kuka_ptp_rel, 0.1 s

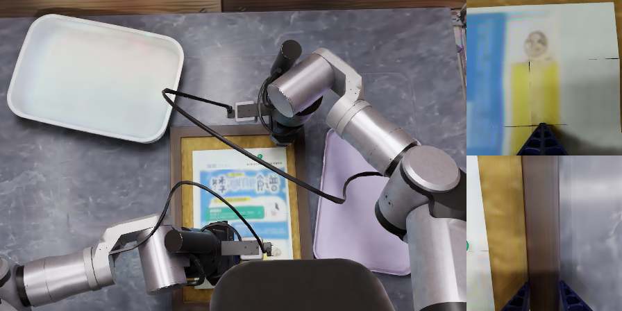R joints -72 -23 63 -47 -74 70 -143, 462 -74 29, 0 18 -98, 100 0 0, 25. L joints -30 48 -65 -123 43 56 104, 187 10 27, 0 -53 -85, -100 0 0, 0. Camera 132 30 1123, 24 -1 -97, -4 -100 0

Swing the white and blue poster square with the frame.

R: PTP_REL {A1 0.06, A2 0.28, A3 0.03, A4 0.52, A5 0.06, A6 -0.20, A7 -0.24}
R: GRIP(0.0)
L: PTP_REL {A1 -0.21, A2 0.37, A3 0.30, A4 -0.93, A5 0.26, A6 0.62, A7 -0.44}
